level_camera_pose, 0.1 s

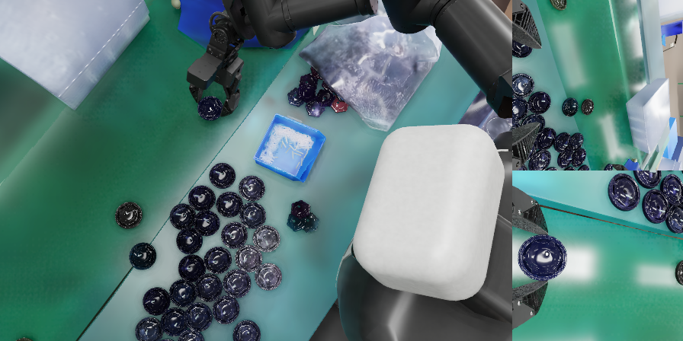R -111 1090 330, -25 87 -41, -87 -1 50, 61. L -222 896 -234, -40 59 70, 86 -3 52, 92. Camera 1098, 0 99 16, 100 0 0
R472773333475587459413499550061 L444724191460559570586497552092

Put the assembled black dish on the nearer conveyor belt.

R472778338472589464421500561055
